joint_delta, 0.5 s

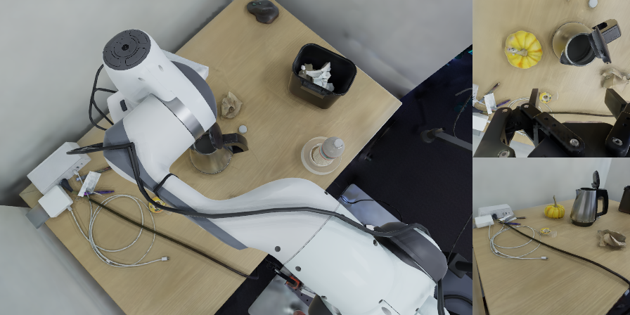R joints 26 22 -29 -76 11 95 -113, 659 36 342, -1 -2 -100, -94 -33 1, 88. Camera 397 114 1069, 14 -16 -98, -75 -67 0

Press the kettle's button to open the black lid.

R501495501493498503501501
